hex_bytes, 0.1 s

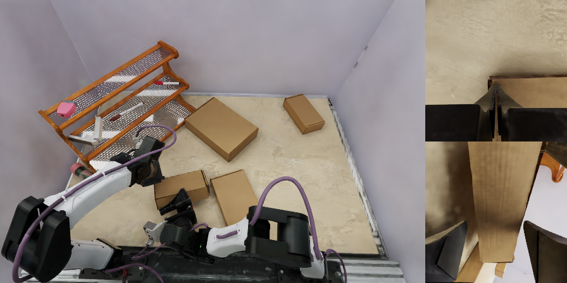R -97 803 301, -39 38 83, -15 -92 36, 75. L -202 789 373, -7 88 46, 96 -6 27, 0. Camera 856, 0 83 56, 100 0 0

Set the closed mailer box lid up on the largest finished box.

7F67FA822800800800228800800800800800800FFF
